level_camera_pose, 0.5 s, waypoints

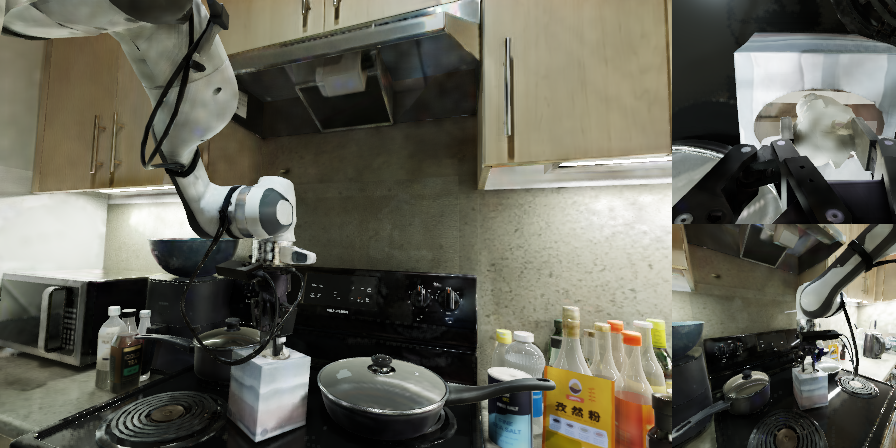R -128 206 682, 1 100 0, -68 1 73, 46. Camera 351, 0 -7 100, 100 -2 0
R468551420501600500432501573046

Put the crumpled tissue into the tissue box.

R467562420500600500432500573005
